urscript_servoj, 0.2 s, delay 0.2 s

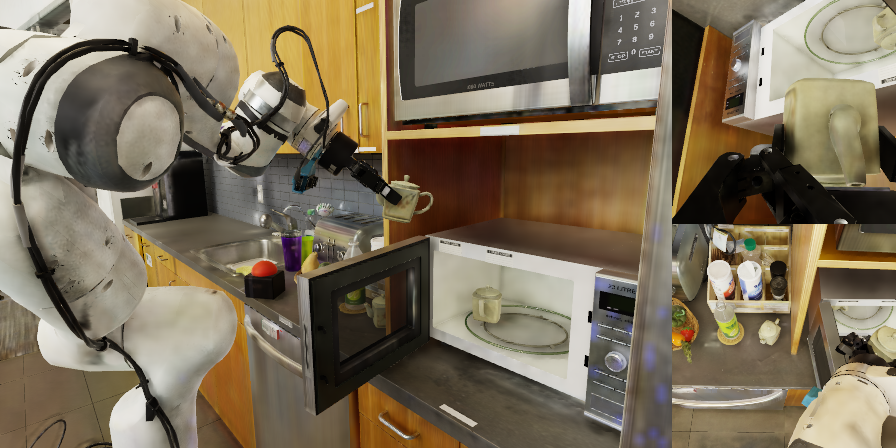R joints 41 -45 -25 -141 -70 104 87, 455 -114 396, 46 -63 -63, 79 61 -2, 65. Camera -231 -559 504, 74 65 -19, 65 -76 -4
servoj([0.7111, -0.7820, -0.4392, -2.4527, -1.2170, 1.8161, 1.5235])
rq_move(64)

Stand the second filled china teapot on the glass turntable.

servoj([0.6245, -1.0428, -0.6053, -2.6240, -1.4011, 2.0508, 1.2892])
rq_move(181)
